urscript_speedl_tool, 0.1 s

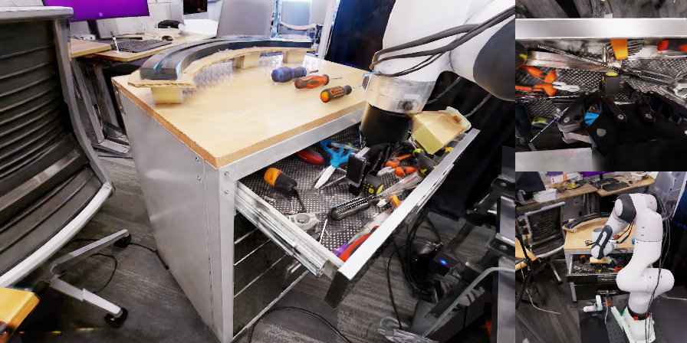R 229 306 392, 0 100 0, -76 0 -65, 46. Camera 201, 4 59 81, 100 -6 0

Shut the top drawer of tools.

speedl(in_tool([0.006, -0.002, -0.069, 0.00, 0.00, 0.00]), a=5)
rq_move(112)
